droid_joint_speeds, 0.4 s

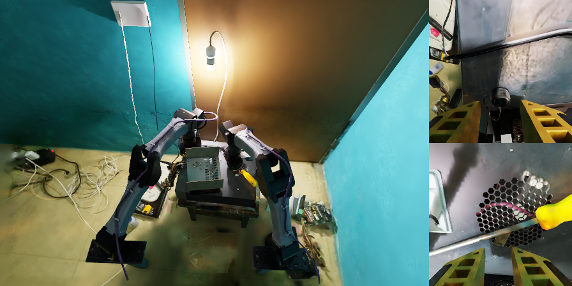R joints 25 127 99 -63 -1 96, 379 -127 23, -2 0 -100, -94 -34 2, 24. L joints -29 151 144 -86 5 -34, 422 60 37, -8 -6 -100, 9 -99 5, 37. Camera -128 -43 961, 56 0 -83, 3 -100 2

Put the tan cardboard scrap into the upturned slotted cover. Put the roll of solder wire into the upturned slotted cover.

[0.00, 0.07, 0.02, -0.02, 0.00, 0.00, 0.73, 0.00, -0.04, -0.24, 0.18, 0.00, 0.00, 0.60]
